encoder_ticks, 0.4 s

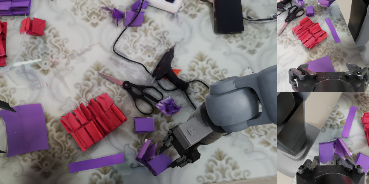R joints 53 48 -115 129 46 -16 -25, 215 -62 68, -19 38 -91, 89 45 0, 34. L joints -71 -4 115 -104 -28 -3 75, 315 309 126, -11 -49 -86, -98 22 0, 99. Camera 107 19 925, 33 -4 -94, -11 -99 0
2657,2593,742,3517,2569,1863,1763,34,1238,2007,3356,860,1724,2013,2898,99

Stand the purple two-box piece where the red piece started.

2724,2608,818,3498,2677,1828,1700,29,1238,2007,3356,860,1724,2013,2898,100
